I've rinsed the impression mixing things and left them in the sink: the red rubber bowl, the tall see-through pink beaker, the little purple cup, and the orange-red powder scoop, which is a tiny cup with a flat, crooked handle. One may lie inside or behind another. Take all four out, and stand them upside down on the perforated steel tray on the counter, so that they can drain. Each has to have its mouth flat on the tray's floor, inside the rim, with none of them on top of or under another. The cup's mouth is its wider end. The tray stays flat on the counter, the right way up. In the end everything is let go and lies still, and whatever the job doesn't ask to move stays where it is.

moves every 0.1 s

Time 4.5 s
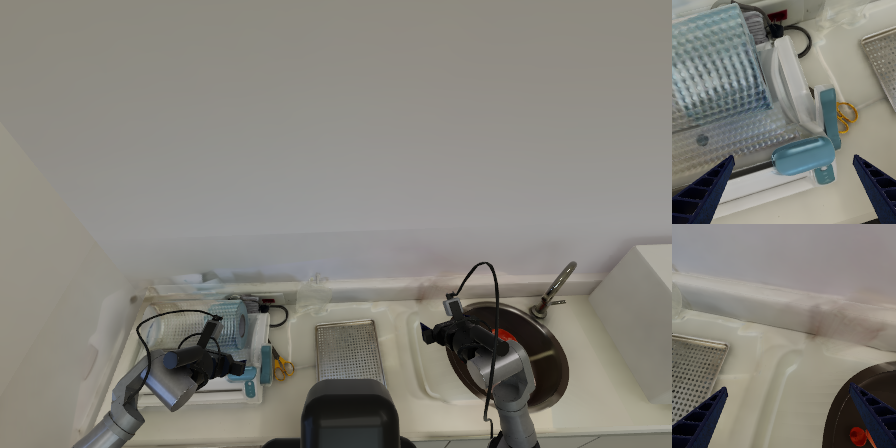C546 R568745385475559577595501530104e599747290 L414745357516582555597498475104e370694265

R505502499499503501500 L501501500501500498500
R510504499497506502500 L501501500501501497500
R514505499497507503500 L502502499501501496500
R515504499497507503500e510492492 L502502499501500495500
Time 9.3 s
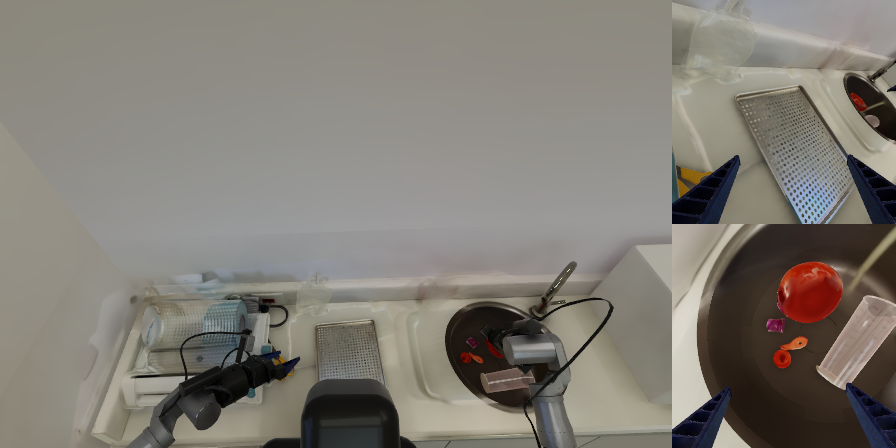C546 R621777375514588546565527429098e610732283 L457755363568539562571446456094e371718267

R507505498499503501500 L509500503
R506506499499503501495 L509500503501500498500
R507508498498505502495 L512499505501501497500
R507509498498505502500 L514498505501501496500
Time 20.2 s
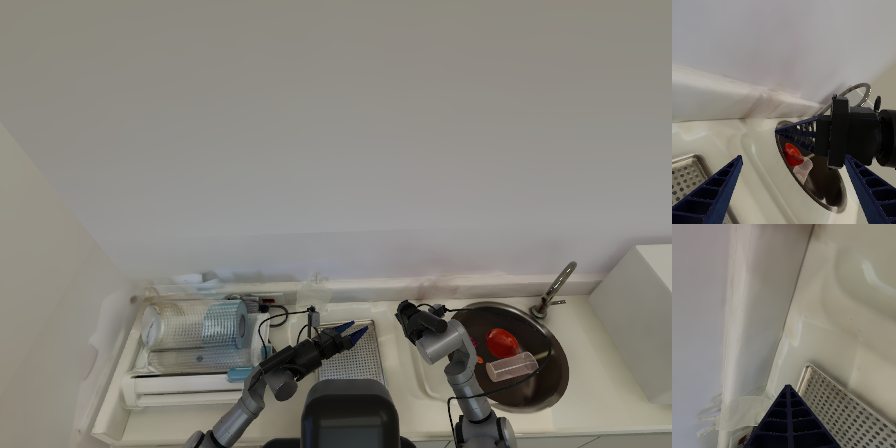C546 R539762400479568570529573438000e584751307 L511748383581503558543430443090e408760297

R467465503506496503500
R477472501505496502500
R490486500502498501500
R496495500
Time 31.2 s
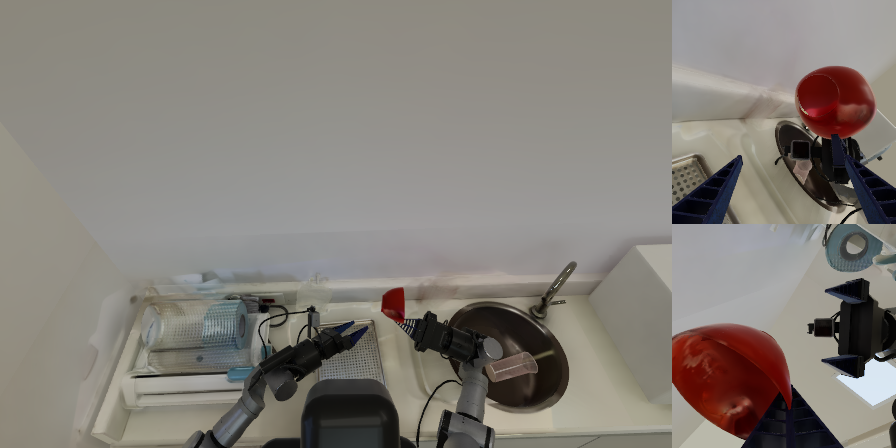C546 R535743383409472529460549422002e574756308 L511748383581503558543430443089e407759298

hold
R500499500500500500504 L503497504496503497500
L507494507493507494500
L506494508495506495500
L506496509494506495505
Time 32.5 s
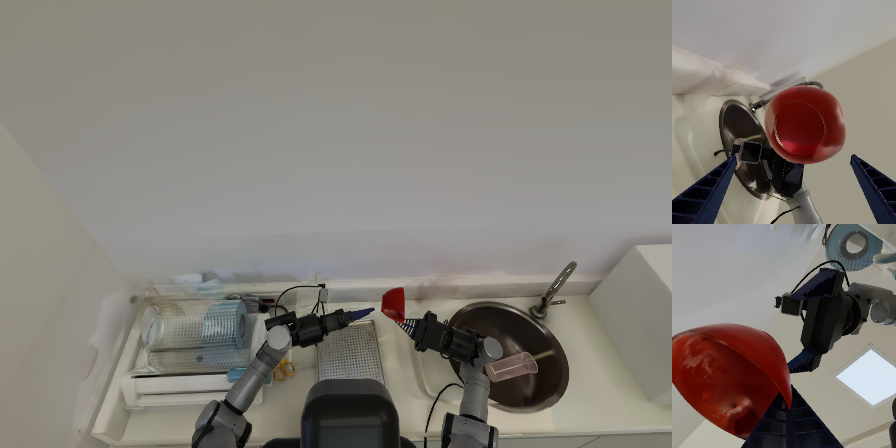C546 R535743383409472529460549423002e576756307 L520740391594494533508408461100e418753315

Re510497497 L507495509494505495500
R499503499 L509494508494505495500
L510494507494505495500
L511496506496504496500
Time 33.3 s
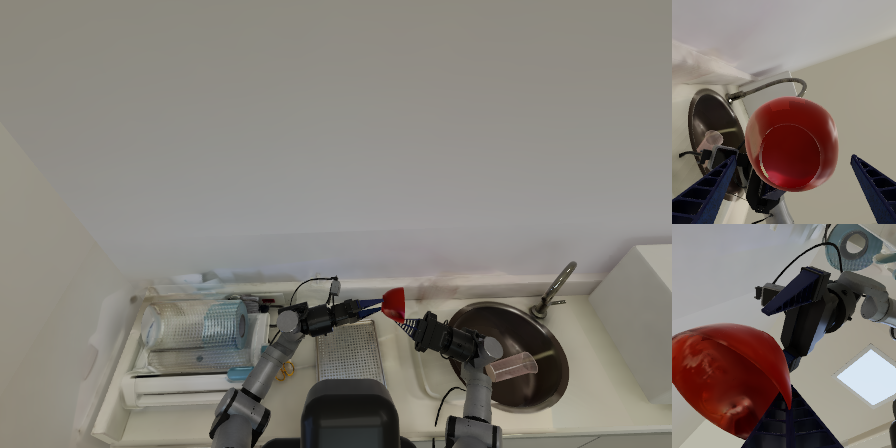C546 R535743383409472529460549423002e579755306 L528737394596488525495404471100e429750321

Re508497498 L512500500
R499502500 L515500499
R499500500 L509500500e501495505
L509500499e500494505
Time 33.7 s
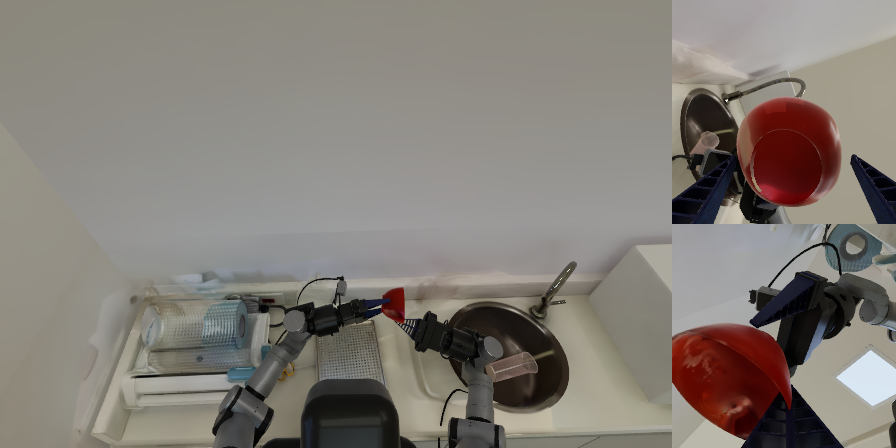C546 R535743383408472529460549422002e580754306 L533737393596487525495404471100e431749322

L511502500
L508501499500501501494
L502500500500500500494
L499500501500500500487
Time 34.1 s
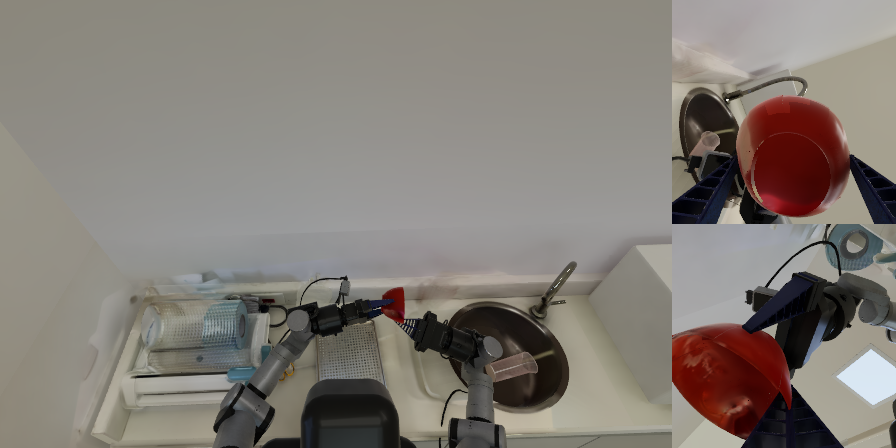C546 R535743383409472529460549422002e580754306 L536737393596488524495404471095e432748323

L499500500500500500487
L500500500500500500487
L500500500500500500487
L499500500500500500487
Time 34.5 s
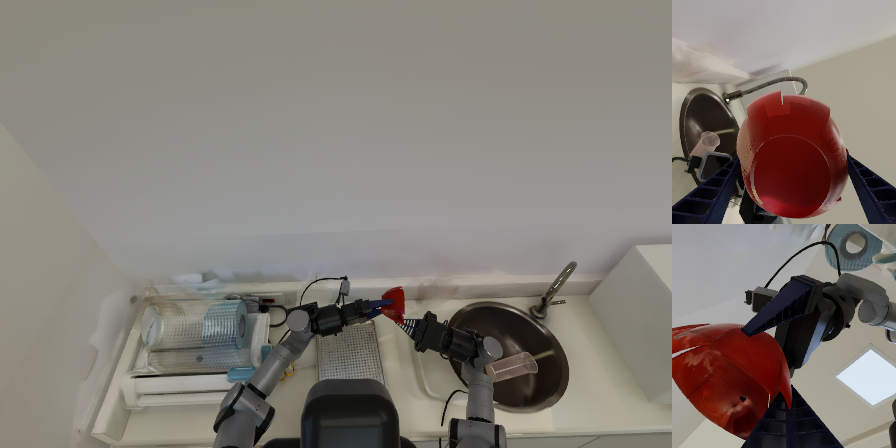C546 R535743383408472529460549422002e580754305 L536737393596488524495404471090e432748323

L500501500500500500494
L500501500500500500494
L500500500500500500494
L500500500500500500504
R500500501500500501530
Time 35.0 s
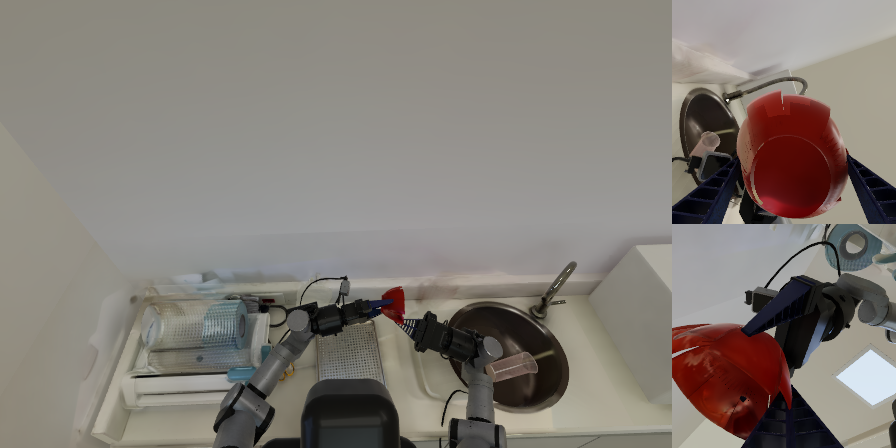C546 R535743383409472529460549423007e580754305 L536737393596488524495404471090e432748323

R500500501500500501530
R500500499500500500519
hold
hold
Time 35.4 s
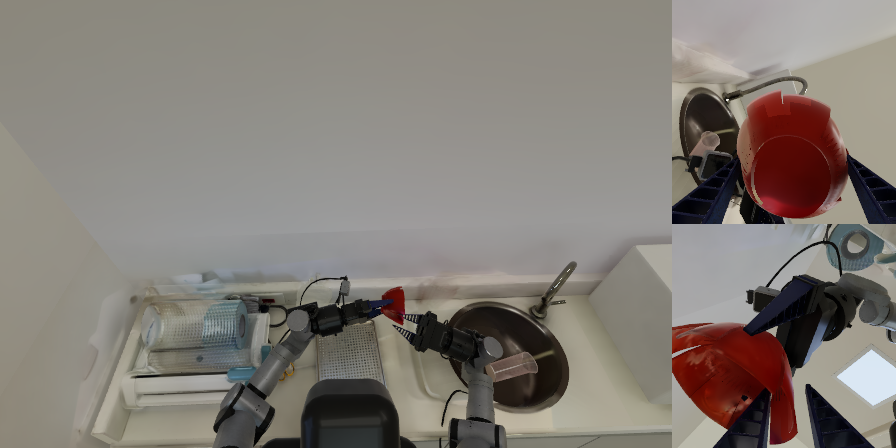C546 R535743383409472529460549423031e580754305 L536737393596488524495405471090e432748323

hold
hold
R502501499499500498500
R504502498499500496500
R508502497499501493500
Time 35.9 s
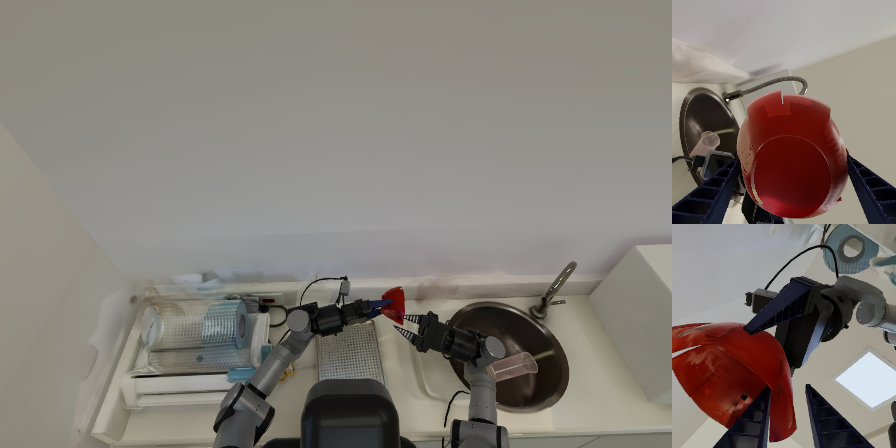C546 R536743382408476530462549422031e582754304 L536737393596488524495405471090e432748323

R510504497499502491500e519494488
R511504497499502490500e521493488
R510506496498501490500
R511506497499501491500
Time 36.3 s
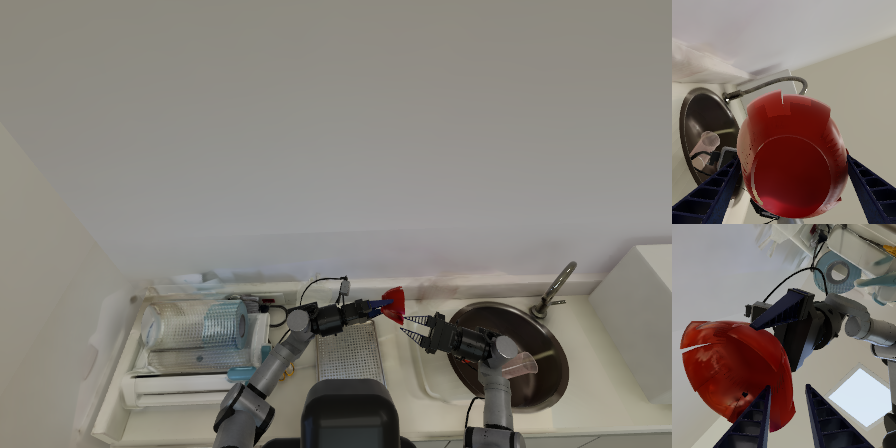C546 R541745381406489533466552422031e589751300 L536737393596488524495405471090e432748323

R512506497499502491500 Le495496503
R512506498498502490500 Le495496503
R512506498498502490500
R513505499499502491500 L498502497502502503500
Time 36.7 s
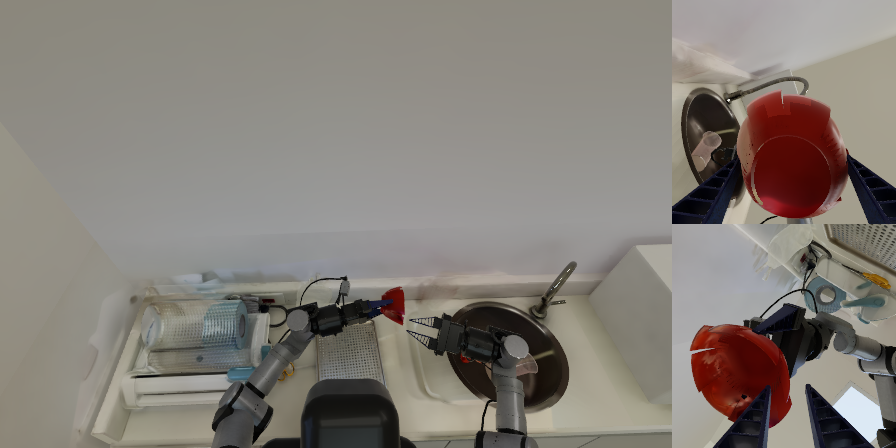C546 R546748380407503536472554421031e594748297 L535738393596489524496405470090e431747324

R513506499499502491500 L496504495504504506500
R512506500499501491500 L494508494506505509500
R510505499499501492500 L494510493507506510500
R508504499499501494500 L494509494506505509500
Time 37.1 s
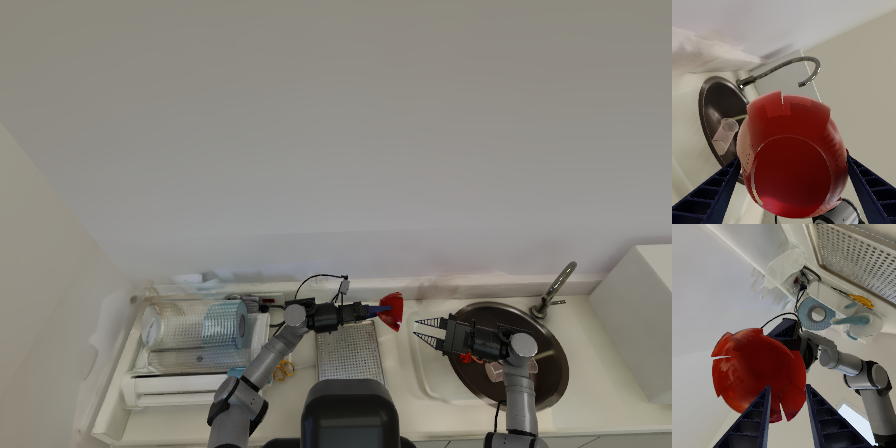C546 R551750380408514537476556421031e598745295 L533741390599499516505408462090e428743326

R508505499499501494500 L494508494506505509500
R510505500499501493500 L493510492507506510500
R509504500499501494500 L494508493506506509500
R509505500499501494500 L494509493506505509500
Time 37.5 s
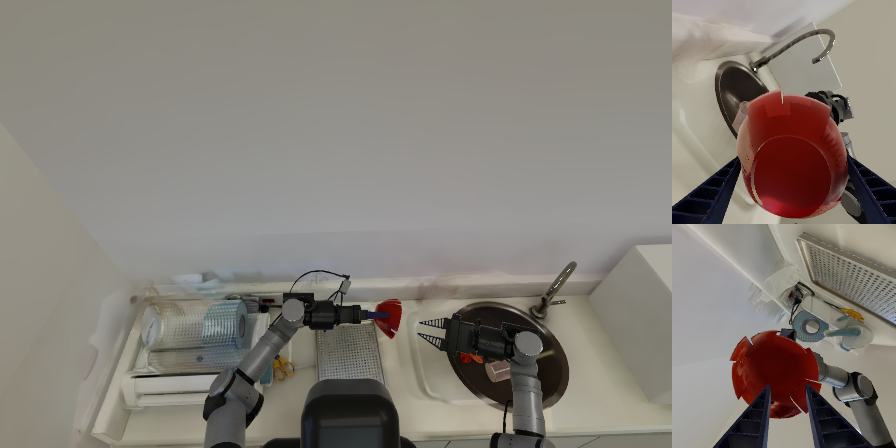C546 R555752380411523538480556420031e601742294 L531745387599512508514413453090e426739329

R510506499499501493500 L493509493507506510500
R509505499499501494500 L493508492507506509500
R509505500499501494500 L493508493507505509500
R510506500499502493500 L493510492507506509500
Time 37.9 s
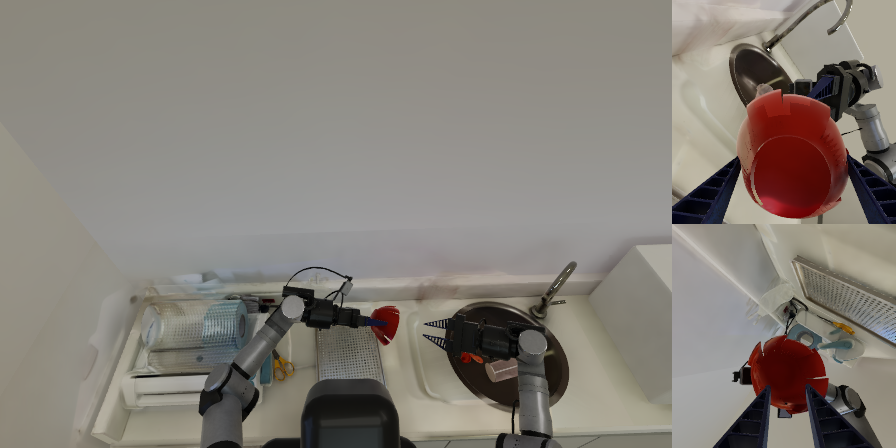C546 R559754380414532540484557419031e603739294 L528749384597525502522421443090e424734331

R509505500499501493500 L494507492506506509500
R509505499499501494500 L493508493506505509500
R509505500499501494500 L493509492507506509500
R510506500499501493500 L494509491507506509500
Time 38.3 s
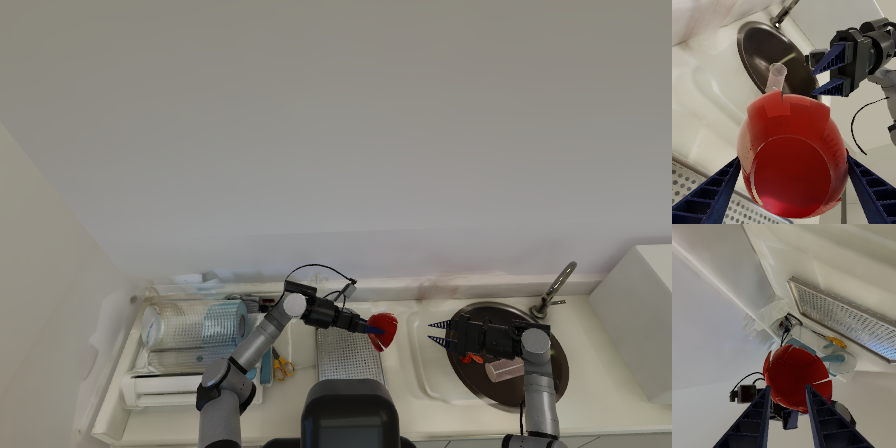C546 R563756380418540541487557419031e605737292 L525753381592538497527430434090e423730333

R510506500499501493500 L494508491506506509500
R510506499498501494500 L493509490506506509500
R510506499498501494500 L493509491507506509500
R510506500499501494505 L493509491506506509500
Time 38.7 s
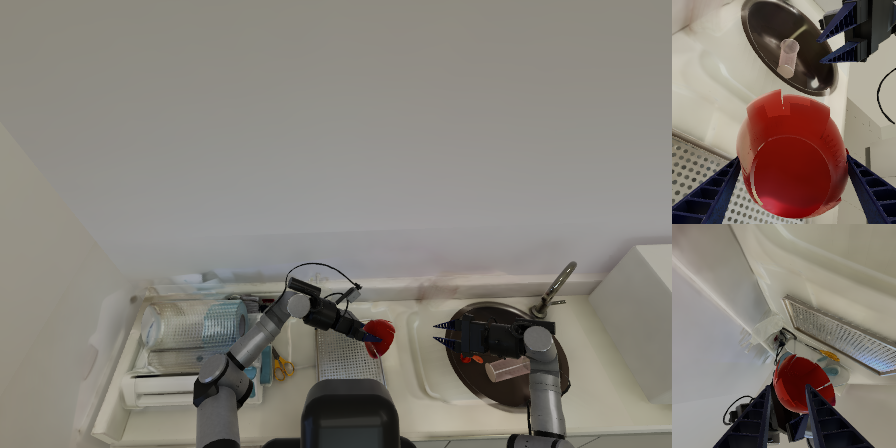C546 R568759380423548541491556418032e607734292 L522758378586551494530441425090e421726334

R510507500499501493505 L493509491506506509500
R510507499499501493500 L492509491506506509500
R510506499499501494505 L493509490506506509500
R510507500499501494500 L493509490506506509500
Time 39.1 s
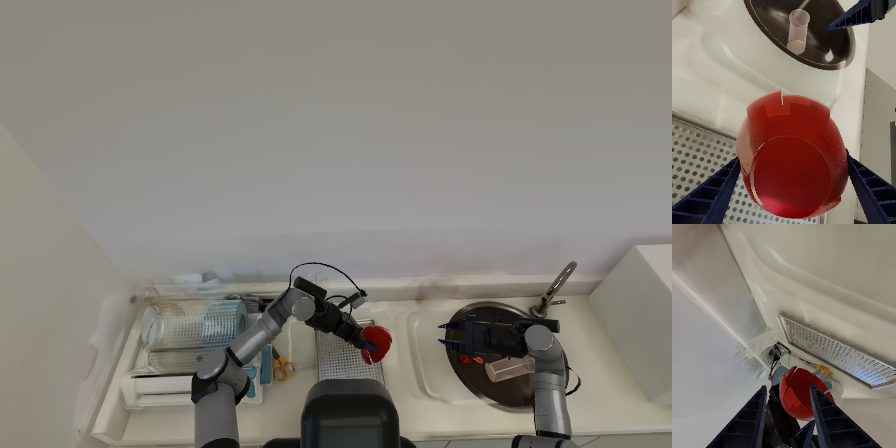C546 R572761380428556542495555417039e609731291 L520762374577563493531453418090e421722335

R510507500499501494500 L493510490506507509500
R506504499499500496500 L495506494504504505500
R506504499499500496500 L495506493504504505500
R509506500499501494500 L493509492505505508500
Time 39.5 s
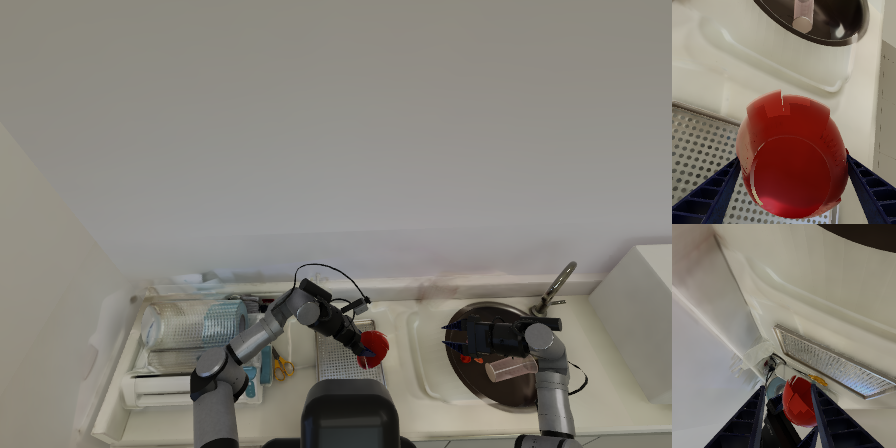C546 R576763380433561541498554416040e610730291 L517765372570571494530462412090e421720336

R510506501499501494500 L493510489505506509500
R506504500499500496500 L495506493503504505500
R506504500499501496507 L494507493503504505500
R509505500499501495507 L492509491505505508500
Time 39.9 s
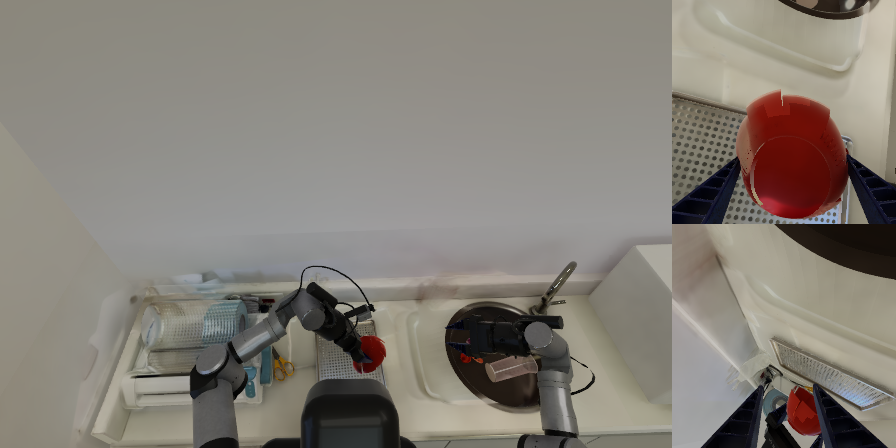C546 R579765380437566541500553415045e610728291 L515768370562578495528472408090e421718336

R511507499499501494500 L492510489505507509500
R507505500499500496500 L495507492503505505500e501500500
R506504500499500496500 L494507492503504505500e500501500
R508505500499501495500 L494509489503505506500
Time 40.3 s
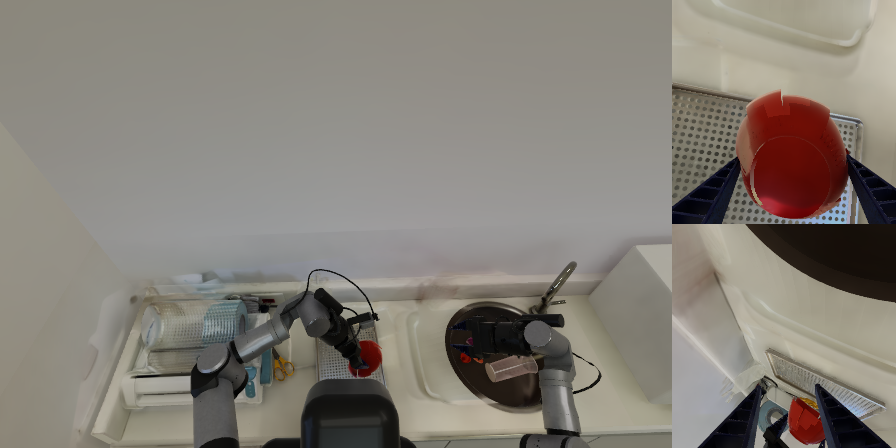C546 R582767380442571541502552414047e611726291 L512771367554584497525481405090e422717337

R509505500500501495500 L494509489504505507500
R508506499499500495500 L494509491504505507500
R507505499499500496508 L494508491503505506500
R506503500500500496508 L494507492502504505500
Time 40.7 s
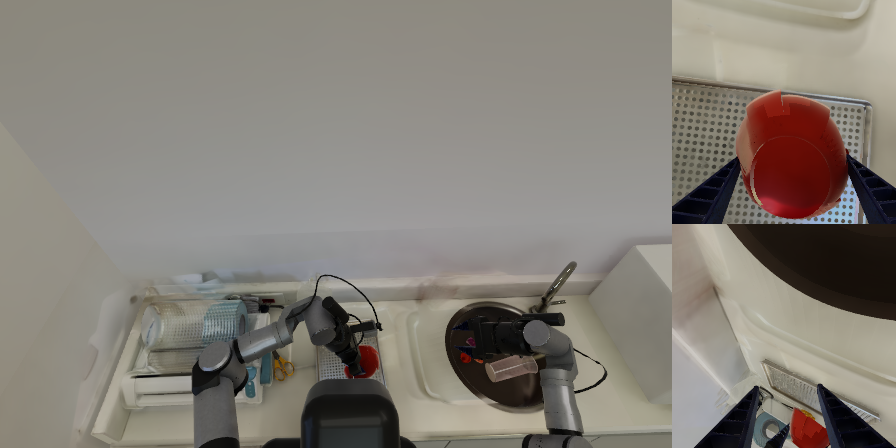C546 R586769380447574541505551414052e612725291 L510774365546589500521490403090e423715337

R506504500500501496500 L495507492502504505500
R505504500499500497500 L495507492502503505500
R505504499499500498500 L496506492501503504500
R505502500500500498500 L496506493501504503500
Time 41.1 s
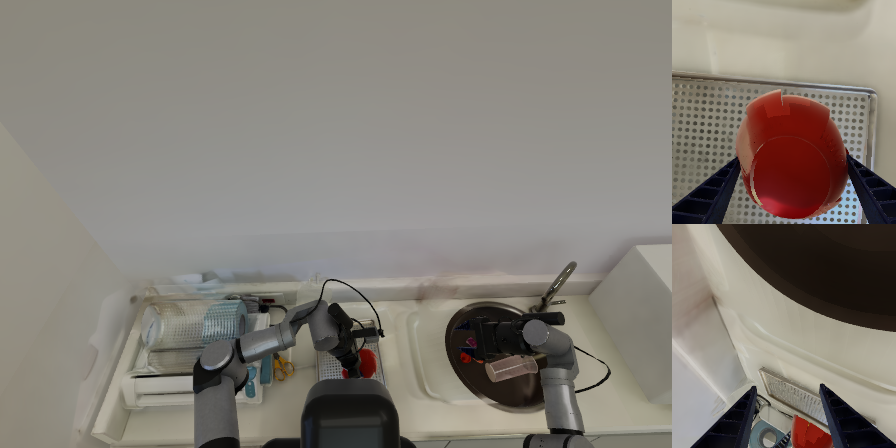C546 R588771380450577541506550413054e612724291 L509776364541591503518495402090e423714337

R504503500500500497500 L496506493501503503500
R503502500 L497504494500502503500
R502502500 L497503495
R503502500499500498500 L497504495499502501500
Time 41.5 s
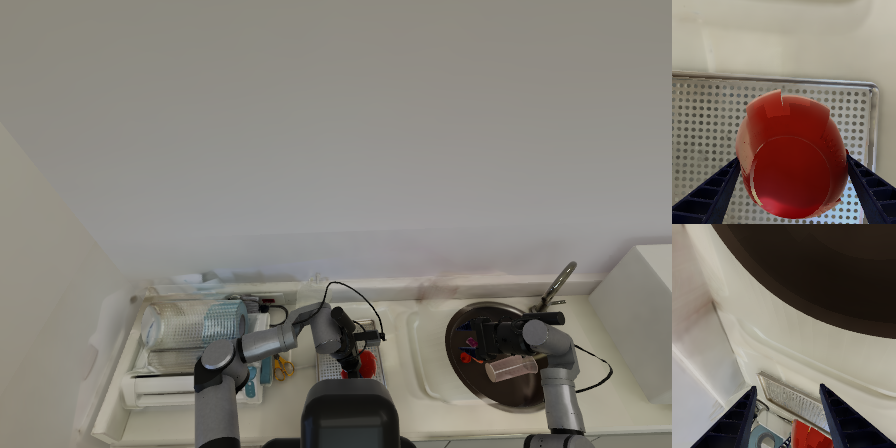C546 R589771380452578540507549413054e612724291 L509777363538592504516497401090e424714338

R503502500 L496505495500502502500
R503502500500500498500 L496504495
R504503499 L496504495
R504502499500500498500 L496504496499501502500
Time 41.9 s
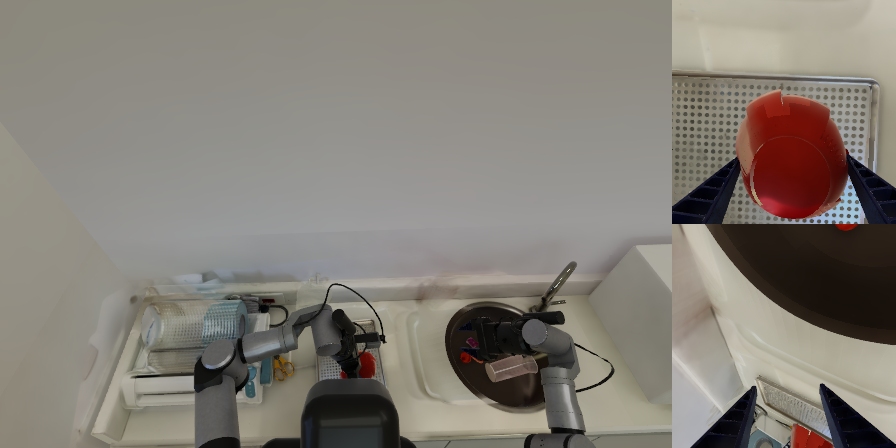C546 R591772380454579540508549413054e612723291 L508778362537593504515499401090e424714338

R504502500499501497500 L496504496500502503500
R503503500 L497504495
R502502500500500498500 L497504495
R503502500 L496504495499501502500
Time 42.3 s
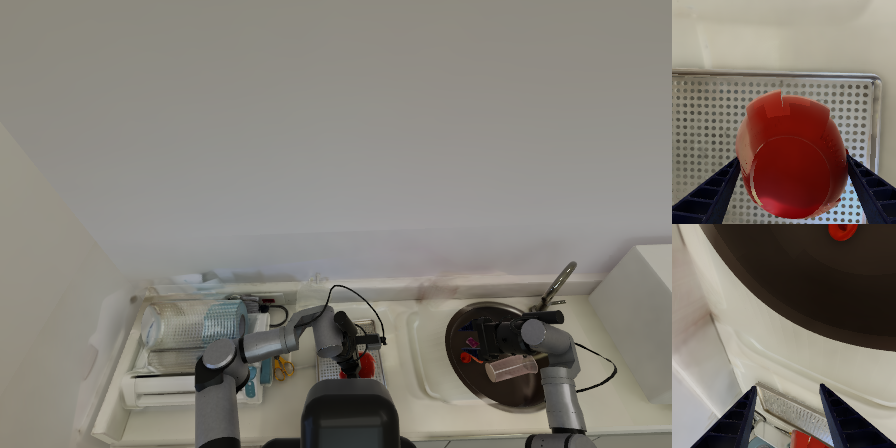C546 R592773380457581540508548413054e612723291 L508778362535594505514500401090e425713338

R503502499500500498500 L496504495
R502502500 L497503495
L497503496
L497503497
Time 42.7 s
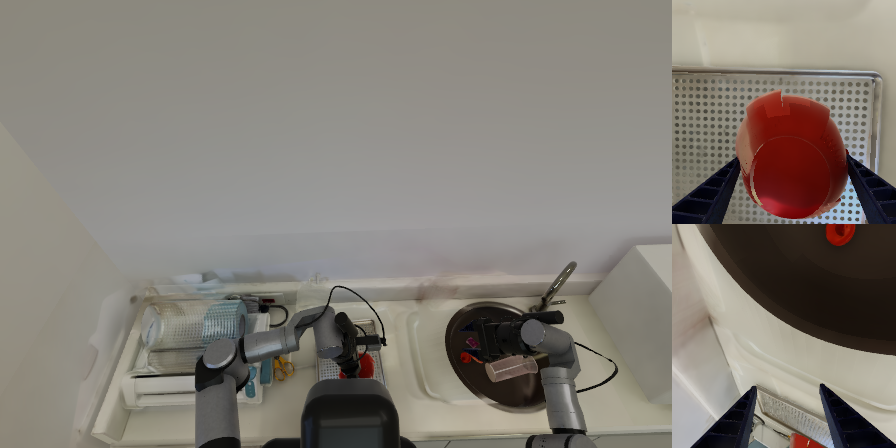C546 R593774380458581540508548412054e612723291 L507778361534594505514501401090e425713338

L497503497
L497503496
L499501498
hold
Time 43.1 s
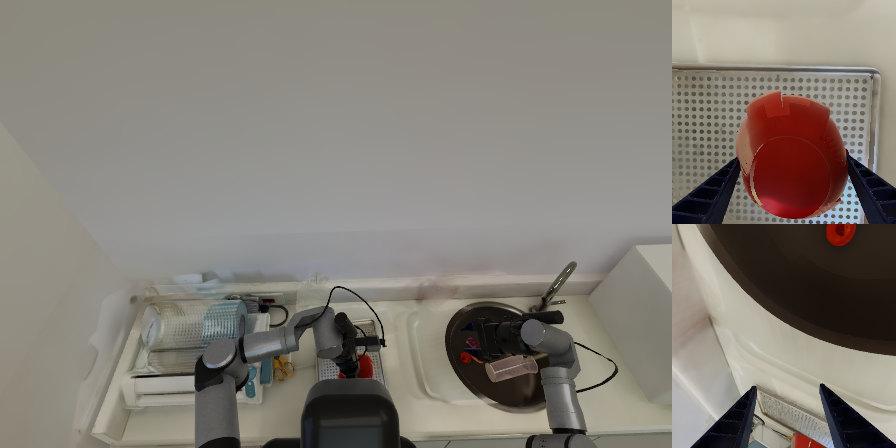C546 R593774380458581540508548412054e612723291 L507779361533594504513500401090e424713338

hold
hold
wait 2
R505503500499500498508 L499506500
R510506500499500495508 L500512500499501500500
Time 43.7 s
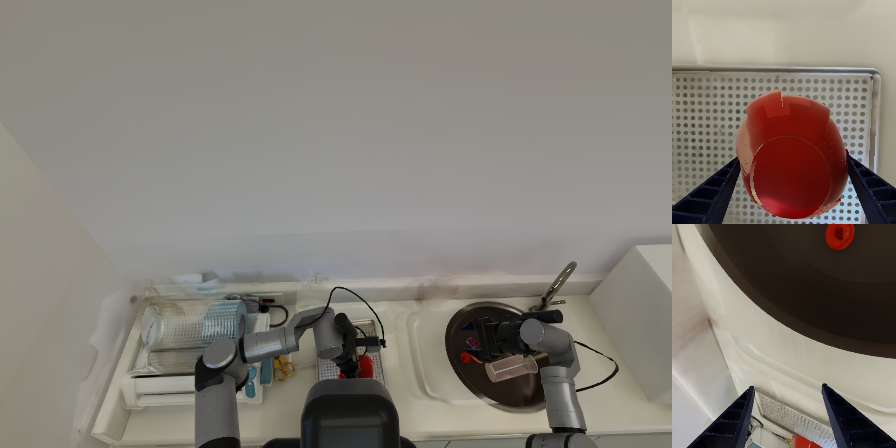C546 R594774380460583540510547412060e612722291 L507780361534594504513500401090e424714338

R511507499499501494500 L499516500
R508505499499501496500 L500513500
R509506499499501496500 L500511499498500499500
R512508499499501495500 L501510499
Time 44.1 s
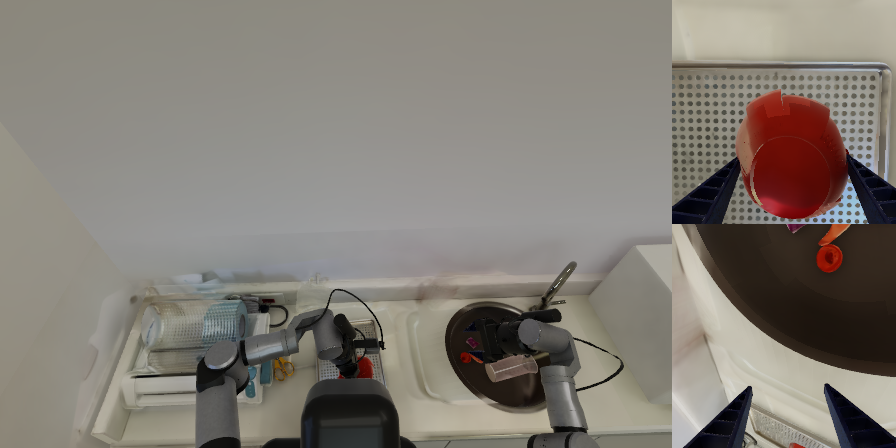C546 R598777380467586539512545411062e613721291 L507785361534594502512498401090e425716337

R513508499499501494500 L500510498498499500500
R508505499499501496500 L501507498
R507505500499501497507 L500505499
R510507500499501495507 L500505499
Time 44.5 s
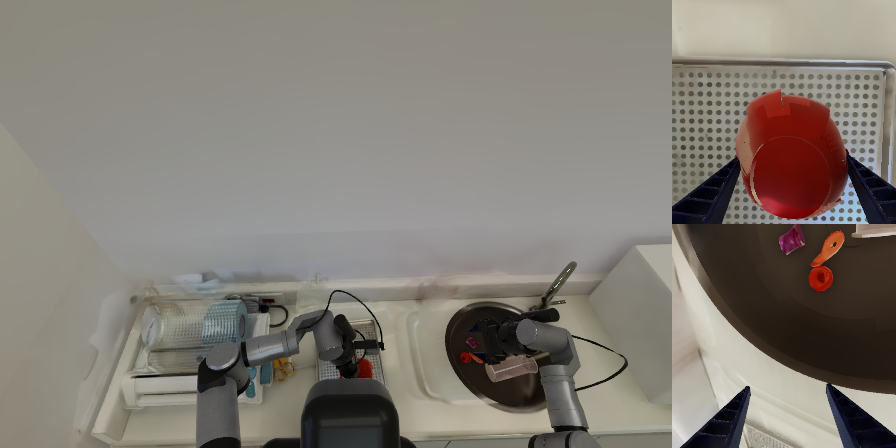C546 R602779380473588538513543411067e613720291 L507787361534594501513497401090e425717337

R513508500499501494500 L500505499
R507505500499500497500 L501504499
R507505500499500497500 L501502499499500500515
R511507499499501495500 L500501499499500500515
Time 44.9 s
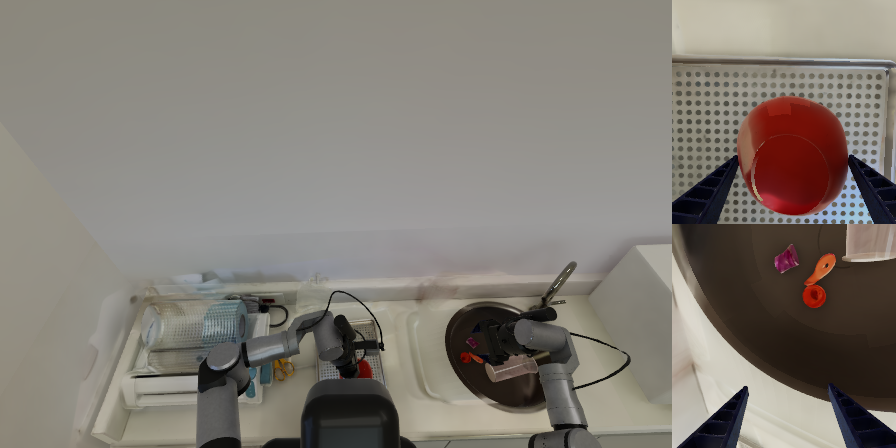C546 R606782380480590537516541410069e613720292 L507788361534594501513496401099e425718337

R513508499499501494500 L500501499500500500508
R508506499499501496500
R508506499499501497508
R510507500499501495508
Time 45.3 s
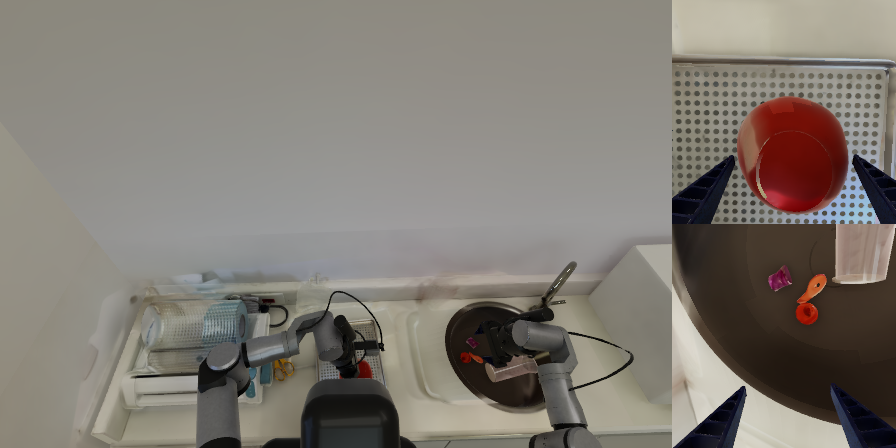C546 R610785380487592536517538409074e613720292 L507788361534594501513496401103e425718337

R512508500499501494500
R508505500499500496500
R508505499499500497500 L500498500
R511507499499501495500 L500495501
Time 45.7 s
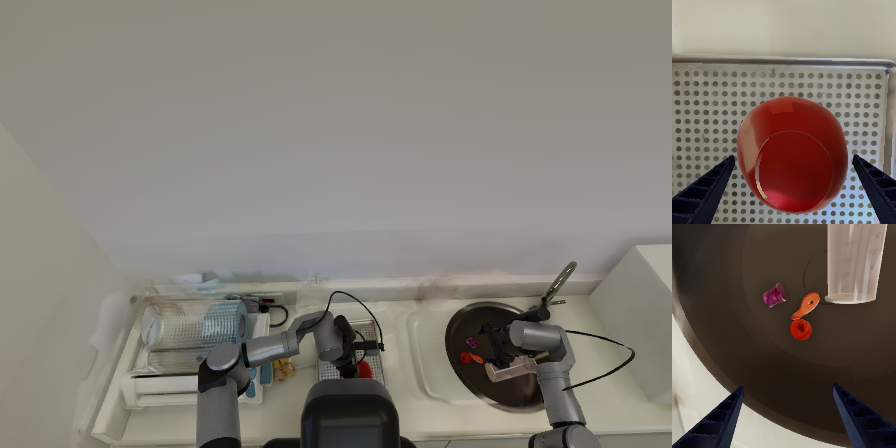C546 R615787380493593535519536408076e613719292 L507788361534594501513496401103e425718337

R513509499499502494500 L501493501
R508506500499501497500 L501493502
R508506500499500497508 L500491503501499497500
R511508499499501495508 L500488504503499494500
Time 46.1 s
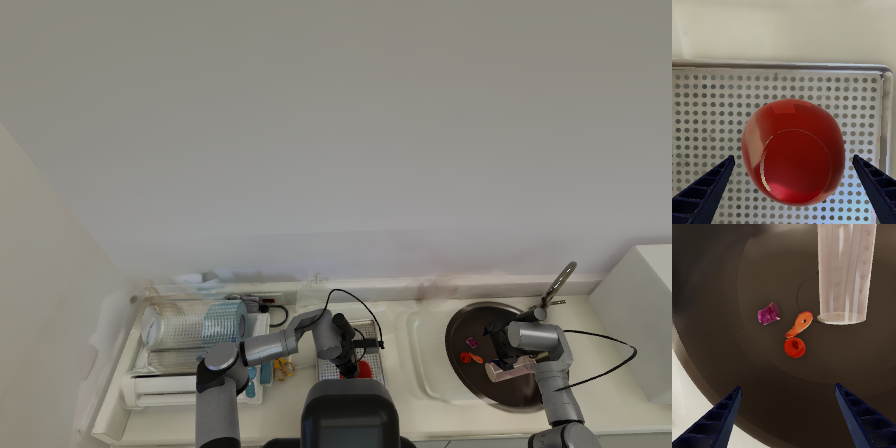C546 R619790380500594534519533408082e613719293 L507785361537593502513497401103e423717337

R511510498499501495500 L500487503503498493500
R507507499499500497500 L500490501502499495500
R508507499499501496500 L500491503504498494500
R511508499499501495500 L500489504505497491500
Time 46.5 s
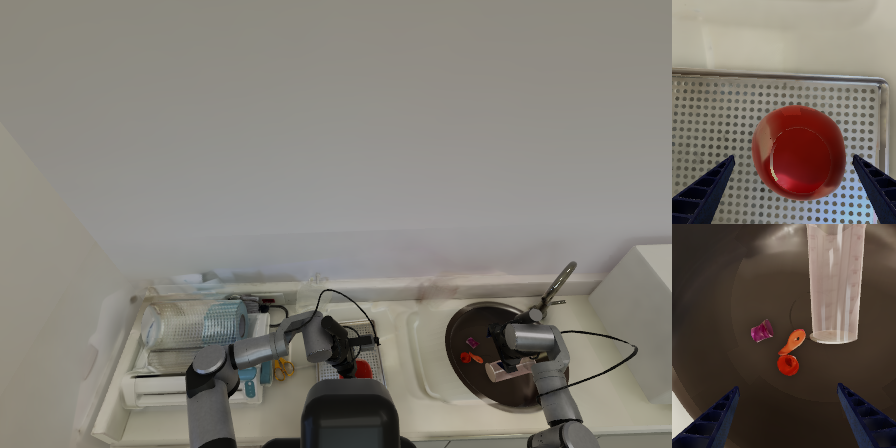C546 R624792379508594533521531407084e612720293 L507781363546589508516500401103e417718335

R510510499499501495500 L500489503504498490500
R508508500499501497500 L500491502503498493500e485509492
R508508499499501497500 L499492503504498493500
R511508499499501495500 L499490504505498491500
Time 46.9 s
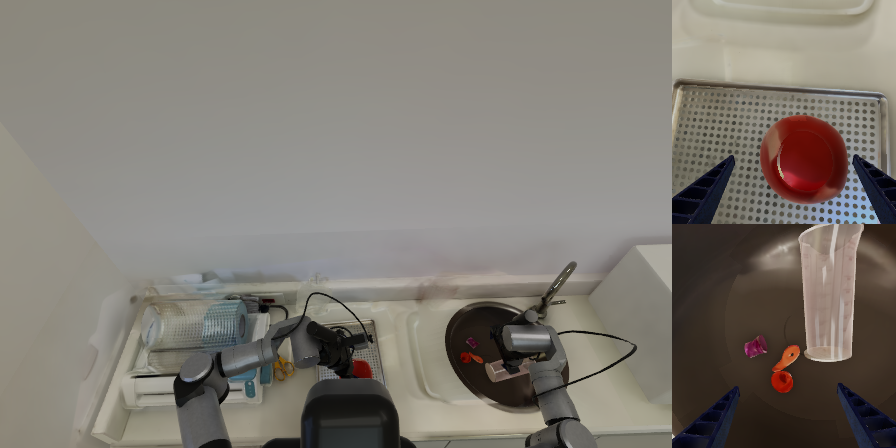C546 R628795379514594532521528406084e612721294 L507777364556582514520504402103e410720331

R511510498499501495500 L498490504504497491500
R508508499499501497500 L499492503503498493500
R508509498499501497500 L498492504504498493494
R510509499499501495500 L498491505505497491494
